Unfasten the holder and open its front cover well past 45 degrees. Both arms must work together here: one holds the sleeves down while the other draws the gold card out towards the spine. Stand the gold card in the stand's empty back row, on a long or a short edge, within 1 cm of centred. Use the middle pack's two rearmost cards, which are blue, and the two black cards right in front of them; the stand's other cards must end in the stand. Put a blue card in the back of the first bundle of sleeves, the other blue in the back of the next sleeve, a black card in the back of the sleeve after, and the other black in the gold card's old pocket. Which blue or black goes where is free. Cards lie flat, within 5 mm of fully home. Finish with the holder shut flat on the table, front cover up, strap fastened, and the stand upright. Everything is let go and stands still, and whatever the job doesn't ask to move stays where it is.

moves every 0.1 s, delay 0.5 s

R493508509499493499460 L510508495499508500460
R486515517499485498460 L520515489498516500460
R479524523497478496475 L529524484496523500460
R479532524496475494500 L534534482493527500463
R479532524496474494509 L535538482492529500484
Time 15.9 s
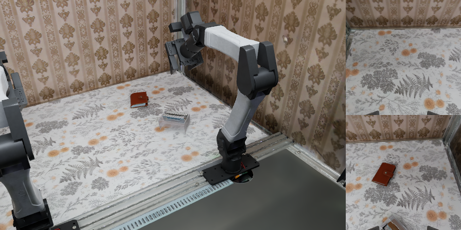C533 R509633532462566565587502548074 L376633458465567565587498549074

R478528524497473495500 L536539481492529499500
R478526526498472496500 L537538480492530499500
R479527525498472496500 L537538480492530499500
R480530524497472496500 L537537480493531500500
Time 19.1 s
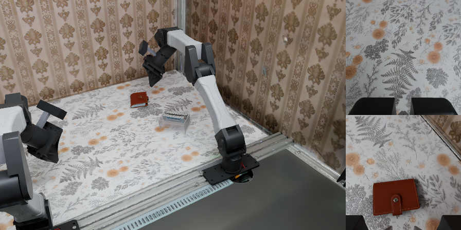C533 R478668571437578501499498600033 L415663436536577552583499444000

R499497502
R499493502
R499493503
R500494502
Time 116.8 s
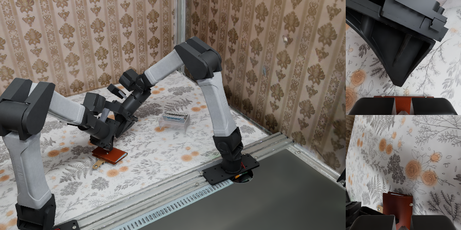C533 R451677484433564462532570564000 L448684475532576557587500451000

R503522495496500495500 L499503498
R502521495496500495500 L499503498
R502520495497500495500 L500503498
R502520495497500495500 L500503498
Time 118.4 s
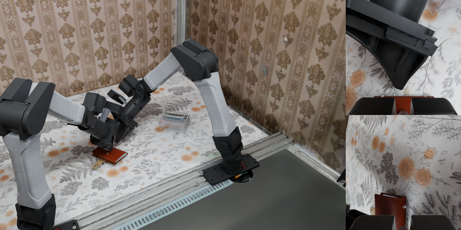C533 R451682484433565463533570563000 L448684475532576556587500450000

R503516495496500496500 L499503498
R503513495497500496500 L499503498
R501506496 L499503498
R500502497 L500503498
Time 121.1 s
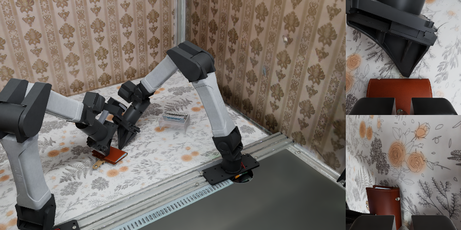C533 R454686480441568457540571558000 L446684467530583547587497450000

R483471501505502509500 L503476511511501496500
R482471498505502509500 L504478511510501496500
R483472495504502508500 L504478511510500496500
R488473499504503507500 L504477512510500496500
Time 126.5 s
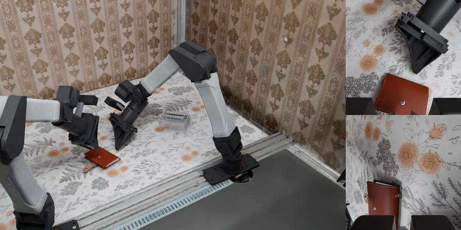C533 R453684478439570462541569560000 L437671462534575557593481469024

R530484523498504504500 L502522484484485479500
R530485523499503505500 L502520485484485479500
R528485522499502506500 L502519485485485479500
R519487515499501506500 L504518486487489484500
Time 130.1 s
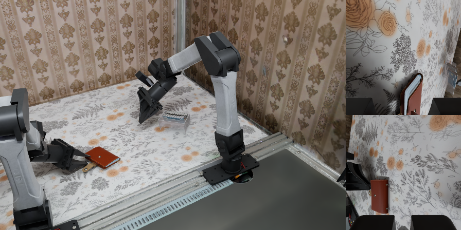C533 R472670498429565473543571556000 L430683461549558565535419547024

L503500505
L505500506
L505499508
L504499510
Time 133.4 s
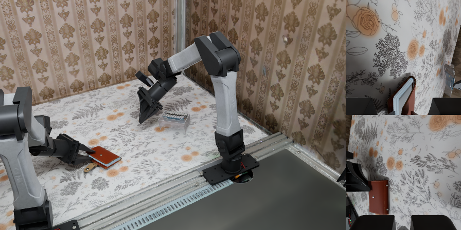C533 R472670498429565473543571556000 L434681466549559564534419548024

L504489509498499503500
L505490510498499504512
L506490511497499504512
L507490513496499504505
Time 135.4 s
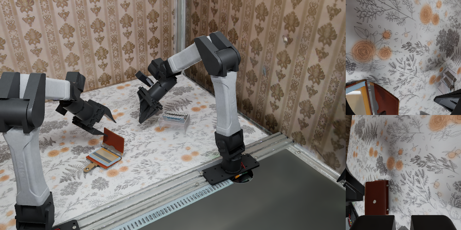C533 R472670498429565473543571556000 L448667484536581547549441564053

L504519506495499502500
L504520505494499502500
L505519504494500502500
L504518504495500502500
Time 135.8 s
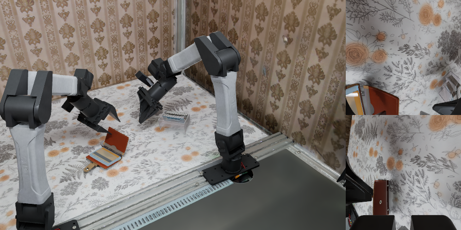C533 R472670498429565473543571556000 L451668488533584544551446567053

L503517502496500501500
L501516500496500501500
L500516499496500501500
L500516499496500501500
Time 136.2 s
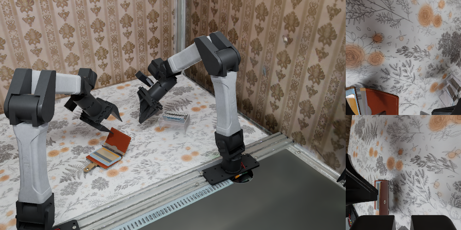C533 R472670498429565473543571556000 L452669491531585542551448568053

L501516499496500500500
L501515499496500500500
L501513498496500500500
L501507499
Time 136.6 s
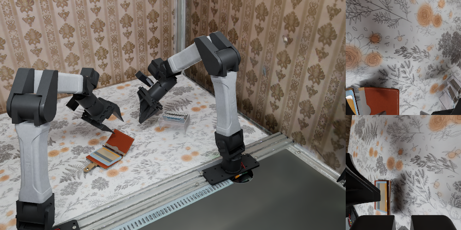C533 R472670498429565473543571556000 L453670492530586542552448568052

L501502500
hold
hold
hold
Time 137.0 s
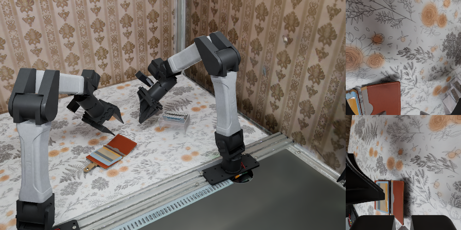C533 R472670498429565473543571556000 L452673492530587540552450569052

hold
hold
hold
hold
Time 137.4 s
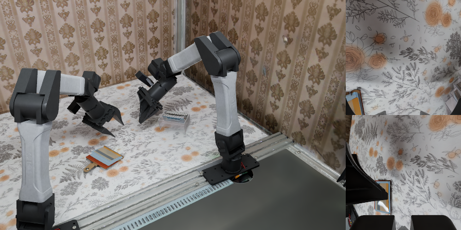C533 R472670498429565473543571556000 L453674491529587539552451570052

hold
L496492494
L492485488
L489482484505507503481
L488478482510513506481
L486481477513519508495
L484490475514521510505
L482497474513523511500
L482499473513523512500
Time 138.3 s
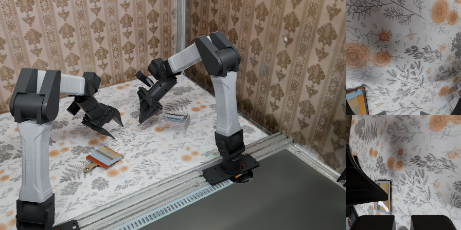C533 R472670498429565473543571556000 L452674489529589536553454571046

L482498475514524512500
L482496475515524512500
L482496475514524512500
L483497475514524512500
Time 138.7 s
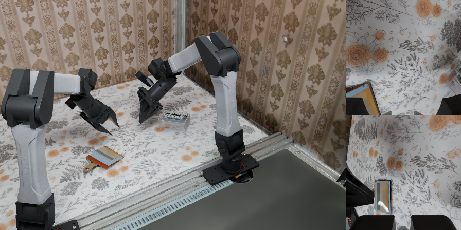C533 R472670498429565473543571556000 L451670485530587540564451559035

L483498475514524511500
L483499475514524511500
L483499475514524512500
L484499475514524512500
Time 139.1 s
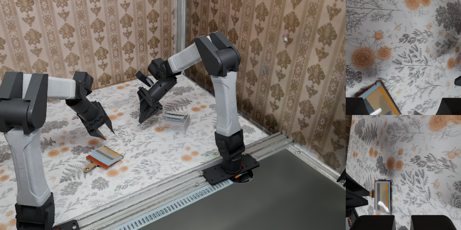C533 R472670498429565473543571556000 L447670478530585543580453538034

L485500476514524512500
L485501478514524512500
L486504480514524511500
L486506482513523511500
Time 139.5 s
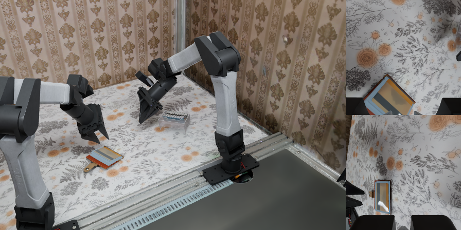C533 R472670498429565473543571556000 L443670471531583547591460510034

L487508483512522511500
L488509485512521510500
L491507489510516507500
L491506489509514507500
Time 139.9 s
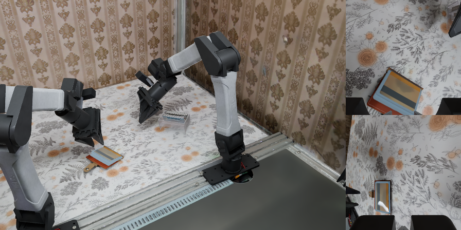C533 R472670498429565473543571556000 L440670464533580549594470485034

L492506490509514507500
L491506489508513507500
L491506489508513506500
L491507489509513506500
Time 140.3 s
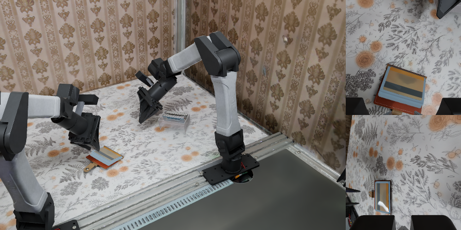C533 R472670498429565473543571556000 L437672461536578550591481464034

L492507489509514506500
L494505490507511505500
L495503493505508504500
L496502495504504502500
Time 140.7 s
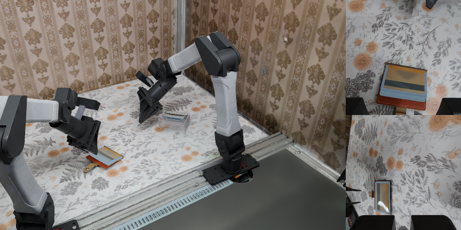C533 R472670498429565473543571556000 L436674459538577551587489452034

L496501495503503501500
L496502494503502501500
L496502494503501501500
L497502495
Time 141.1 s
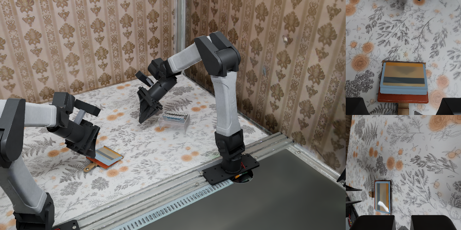C533 R472670498429565473543571556000 L434675457540576551582496442034

L498501498
hold
hold
hold
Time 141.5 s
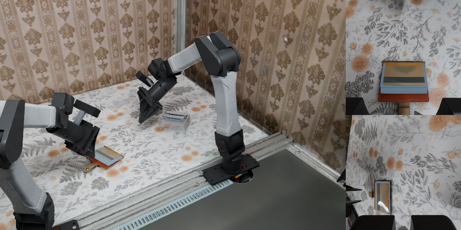C533 R472670498429565473543571556000 L434675457540576551580498440034

hold
L501506501501500499500
L503512501502500498500
L504517500501499497500
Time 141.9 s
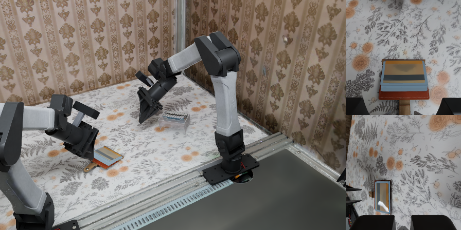C533 R472670498429565473543571556000 L433676456540575552580499440034

L504519498500499497500
L503515497498499497500
L503516496496499498500
L503516498496499498500
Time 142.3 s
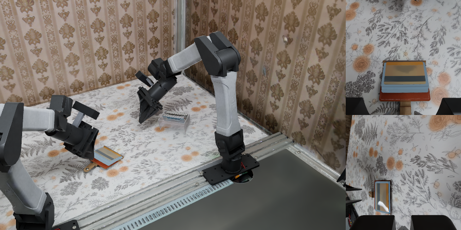C533 R472670498429565473543571556000 L433676457541574554580500440034

L503514498496498499500
L503515496495498499500
L503514497495498499500
L502513498495498499500
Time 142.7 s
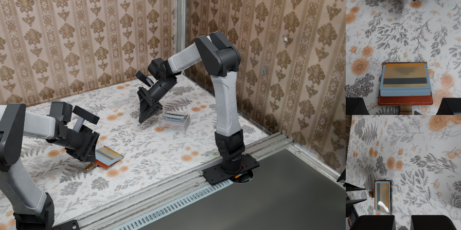C533 R472670498429565473543571556000 L434679458542570557579502439034

L502513497495498499500
L502512498496498499500
L502513497496499500500
L502513497496499500500
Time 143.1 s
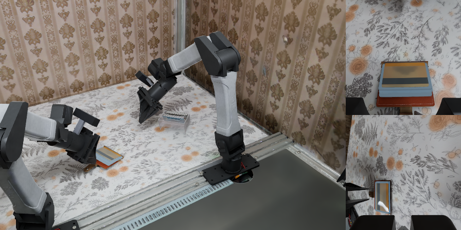C533 R472670498429565473543571556000 L434681458542570558579502439034

L502511497496499500500
L502509497496499500500
L501508497496499500495
L502508497496499500495
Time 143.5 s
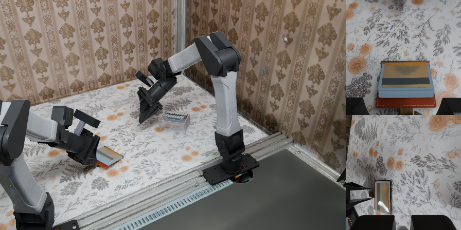C533 R472670498429565473543571556000 L434683458542570558580502440034

L502508497496499500490
L501506498497499500490
L501503499498499500490
L500502499499499500490
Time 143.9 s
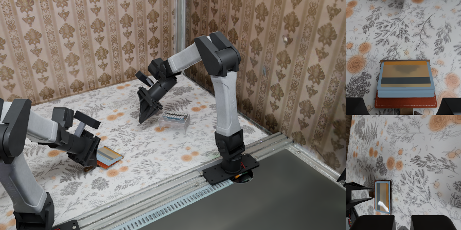C533 R472670498429565473543571556000 L434684458542570557580501440032

L500502499499499500495
L500502499499499500491
L500502499499500500495
L500502499499500500495
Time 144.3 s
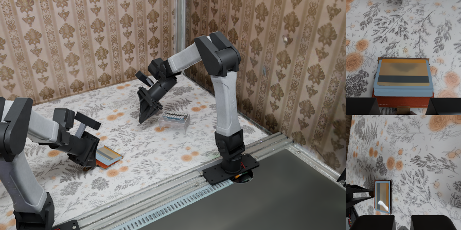C533 R472670498429565473543571556000 L435686458542571556580500440019

L500502499499500500495
L500502499499500500505
hold
hold
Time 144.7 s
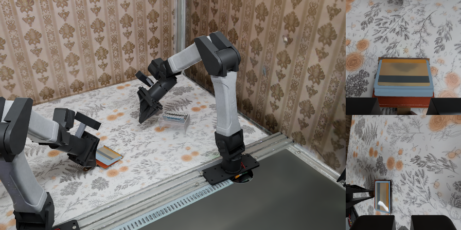C533 R472670498429565473543571556000 L435686458542571556580500440018

hold
hold
hold
hold
L500502499
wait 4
L505501503499496500500
L509501506499491500500
L512501509499488500500
L512500510499486499500
L512500511499486499500
L511499510499487499500
L510498510500489499500
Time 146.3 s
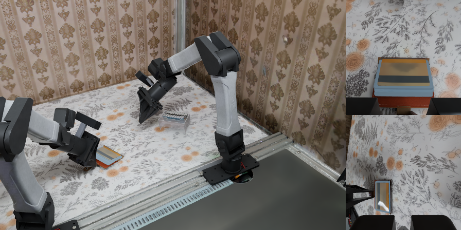C533 R472670498429565473543571556000 L435686458541571557582500442018

L507497508500493498500
L507497508500494498500
L508496509501494498500
L509496510501493499500
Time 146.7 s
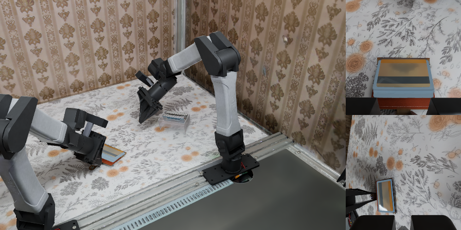C533 R472670498429565473543571556000 L439686461532572561588501453019

L509496511501494498500
L500500500500500500500
L500500500500500500500
hold
